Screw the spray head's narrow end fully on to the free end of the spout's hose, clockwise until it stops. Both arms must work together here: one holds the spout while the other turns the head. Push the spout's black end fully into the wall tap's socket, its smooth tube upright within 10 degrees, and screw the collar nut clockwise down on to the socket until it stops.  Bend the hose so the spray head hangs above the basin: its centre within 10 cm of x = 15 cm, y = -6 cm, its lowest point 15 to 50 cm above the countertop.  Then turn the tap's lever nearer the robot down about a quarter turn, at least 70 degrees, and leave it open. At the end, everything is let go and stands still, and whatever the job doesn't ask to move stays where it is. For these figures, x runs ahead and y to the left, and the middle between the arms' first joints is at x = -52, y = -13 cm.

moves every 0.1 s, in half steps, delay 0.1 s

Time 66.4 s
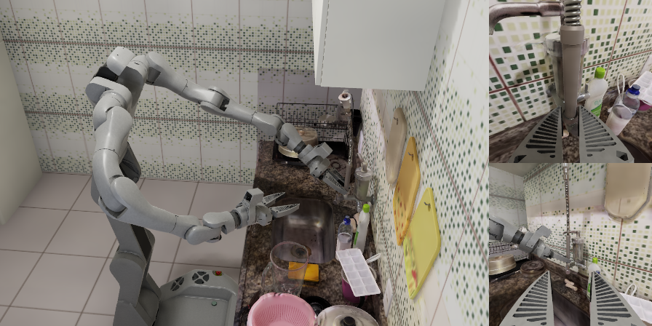C534 R544779599580514558558500419070e401730533 L607804647572553455447499415031e471724714

L500500500500500500508
hold
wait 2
L500496500500496500500
L500494500500494500500
L496502504500486502500
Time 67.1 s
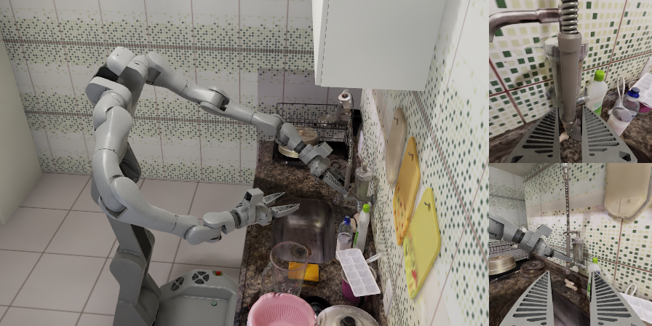C534 R544779599580514558558500419070e401730533 L607802647573552455448500415040e471725715

L497506506500478504500
L492510499500472504500
L489510493498470504500
L487512489498470504500
L489514491498470502500
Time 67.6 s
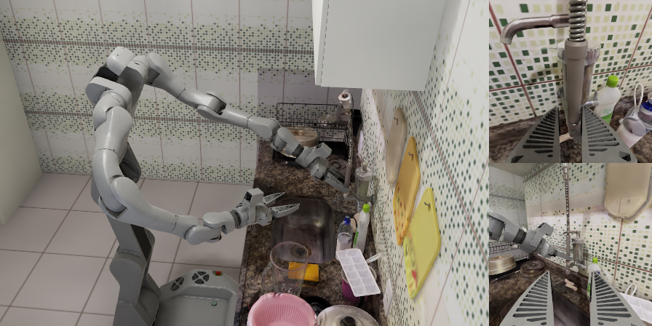C534 R544779599580514558558500419070e401730533 L609801649581553474469501405040e468730712

L489514489498472502500
L493512489498476502500
L497508488496484502500
L499502492498488500500
L500502498498494500495
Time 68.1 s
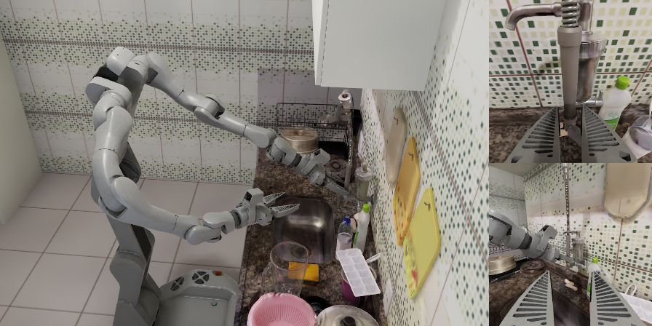C534 R544779599580514558558500419070e401730533 L607804648584554491489500401040e468729701

L500498496498498500495
L500498500500500500495
L500500502500500500495
L500502502500498500495
L498504502500500500495
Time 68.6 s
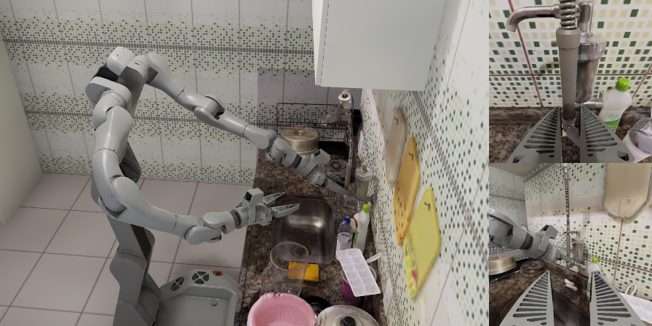C534 R544779599580514558558500419070e401730533 L607804648584553492491500400032e468728699

L500500498500500500495
L498504498500500502495
L498504498500500502495
L498504498498500500495
L496504498
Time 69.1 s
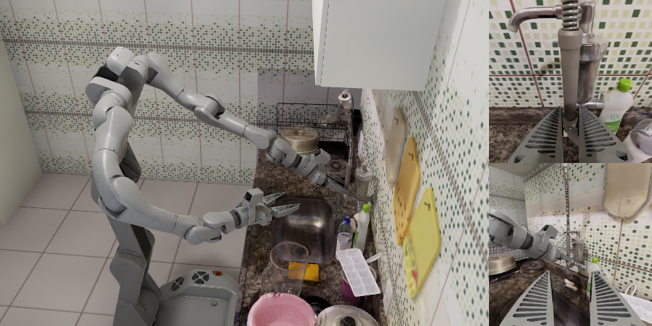C534 R544779599580514558558500419070e401730533 L608803648584553492491500400028e468728699

L496504498500502500508
L498504498500504502500
L498506498500508502500
L498504498500510502500
L498504498500510500500
